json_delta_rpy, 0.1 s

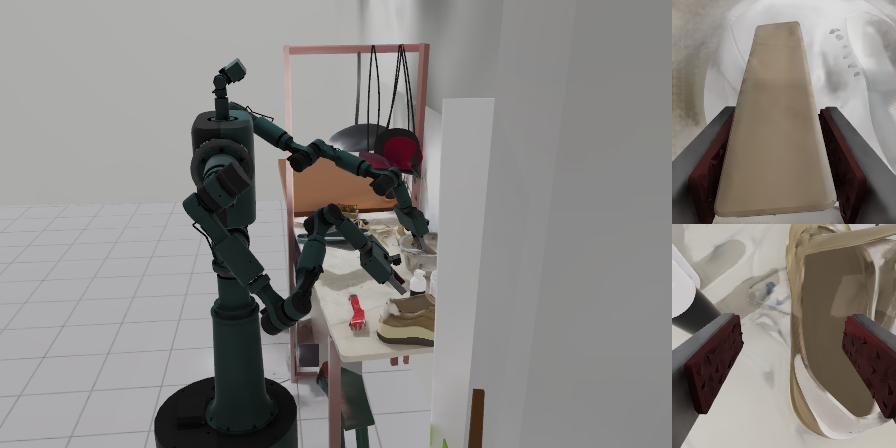R 463 -335 139, 66 -10 -75, -18 -98 -2, 47. L 640 84 83, 38 8 -92, 21 -98 1, 33. Camera 79 -1766 855, 13 93 -34, 99 -14 0

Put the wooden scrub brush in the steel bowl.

{"right": {"position": {"x": -0.4, "y": 1.6, "z": 0.5}, "rotation": {"roll": 0.1, "pitch": 0.1, "yaw": -0.1}, "grip": 0.52}, "left": {"position": {"x": 0.1, "y": -0.5, "z": 0.4}, "rotation": {"roll": 0.0, "pitch": 0.1, "yaw": 0.0}, "grip": 0.00}}
